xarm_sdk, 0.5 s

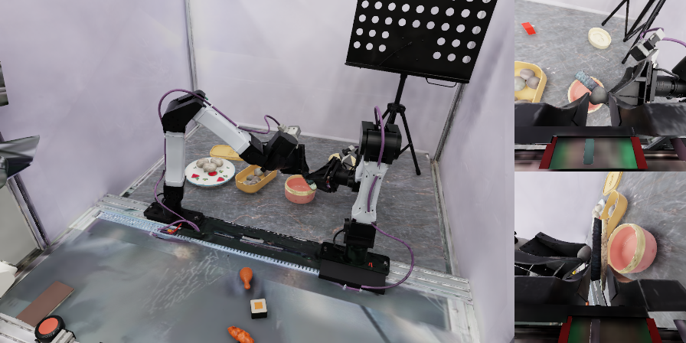R 245 -117 104, 30 94 -17, 31 -27 -91, 32. L 248 -79 141, 87 -34 -36, -24 -93 29, 38. Camera -778 -256 817, 79 26 -56, 32 -95 0
right.set_servo_cartesian([245.0, -117.1, 104.1, -100.8, -21.6, -13.4])
right.set_gripper_position(320)
left.set_servo_cartesian([248.5, -79.5, 141.3, 140.9, -62.3, 21.1])
left.set_gripper_position(383)

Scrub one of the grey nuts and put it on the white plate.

right.set_servo_cartesian([239.2, -115.4, 110.2, -99.2, -20.9, -12.4])
right.set_gripper_position(0)
left.set_servo_cartesian([290.6, -47.6, 140.3, 141.7, -62.4, 26.9])
left.set_gripper_position(0)
